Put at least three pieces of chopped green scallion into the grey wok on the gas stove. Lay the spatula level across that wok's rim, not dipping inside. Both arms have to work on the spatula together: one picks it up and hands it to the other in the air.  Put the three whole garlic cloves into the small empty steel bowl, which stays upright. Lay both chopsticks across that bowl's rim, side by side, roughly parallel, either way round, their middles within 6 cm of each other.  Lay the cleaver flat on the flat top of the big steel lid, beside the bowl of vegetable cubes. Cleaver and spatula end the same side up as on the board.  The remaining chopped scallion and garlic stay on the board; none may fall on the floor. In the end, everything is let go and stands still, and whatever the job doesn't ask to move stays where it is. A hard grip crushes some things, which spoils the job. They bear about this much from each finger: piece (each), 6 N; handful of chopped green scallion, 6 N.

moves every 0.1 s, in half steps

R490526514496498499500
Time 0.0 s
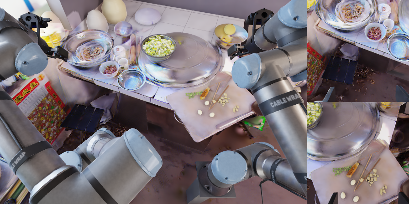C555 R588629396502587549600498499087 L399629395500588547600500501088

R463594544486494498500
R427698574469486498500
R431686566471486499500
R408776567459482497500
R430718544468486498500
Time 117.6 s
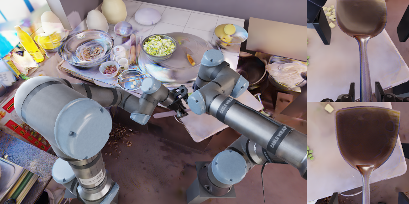C555 R554695381500600500518500402087 L541707379558581509516500401034

L445530498499508504490
L411548493498512506490
L378564484498518506490
L354576474498522506490
L340584457499524504490
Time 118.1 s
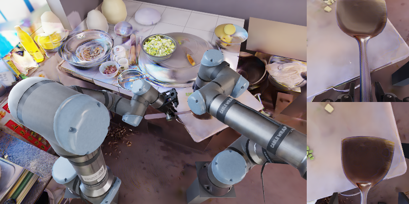C555 R554695381500600500518500402087 L527715378556583505509500400034

L335586442498526501490
L340584426499526498490
L353576413498526493490
L372568406499524489490
L395556406500522485490
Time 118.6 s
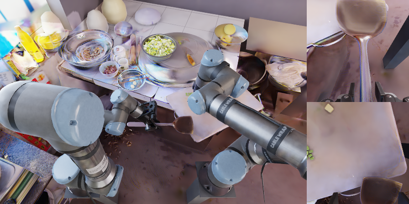C555 R554695381500600500518500402087 L503727367557582497496499400034

L416544411502518486490
L439534424502514486490
L460522442501510488490
L477514461500506492490
L488508476
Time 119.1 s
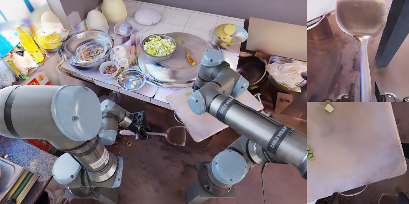C555 R554695381500600500518500402087 L494732357562578493488501401034

L495504488
L498502493
hold
hold
hold
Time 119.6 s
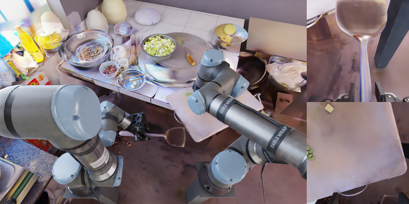C555 R554695381500600500518500402087 L494733356562578493488500401034

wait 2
L499506502
L499526504
L500550506
L499572504
L500580500
L501570496
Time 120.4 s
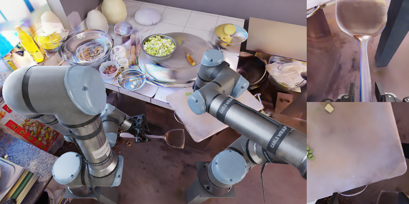C555 R554695381500600500518500402087 L494740357562578493488500401034

L499550496
L501532496
L501518498
L501508498
L500504500
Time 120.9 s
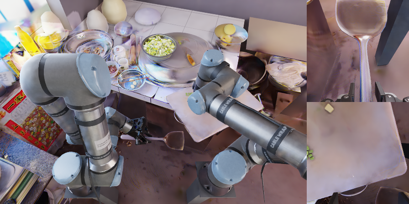C555 R554695381500600500518500402087 L494745356562578493488501401034

hold
hold
hold
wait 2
L518500511
L560500532
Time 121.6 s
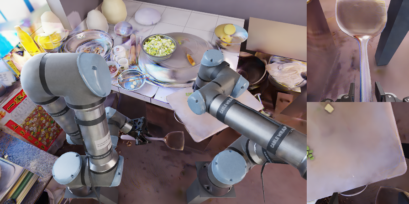C555 R554695381500600500518500402087 L494745356562578493488500401034

L607500549
L623500549
L604500536
L573498521
L543500511
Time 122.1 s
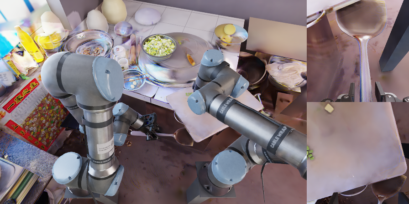C555 R554695381500600500518500402087 L509745362562578493488500401034

L521500506
L510500503
L504500501
hold
hold
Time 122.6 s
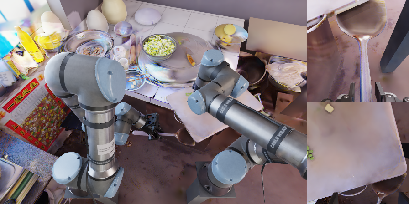C555 R554695381500600500518500402087 L511745363562578493488500401034

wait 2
R499502510500502500500
R497512536498512499500
R498530578498526499500
R500556624496540501500
R512588665494554500500
R528622690491562502500
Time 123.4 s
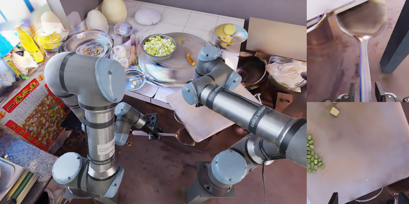C555 R554701394500600498503498400087 L510745363562578493488500401034

R549652699491566502500
R544626654494552500500
R556634641494550500500
R558628617496544501500
R554610593496536501500
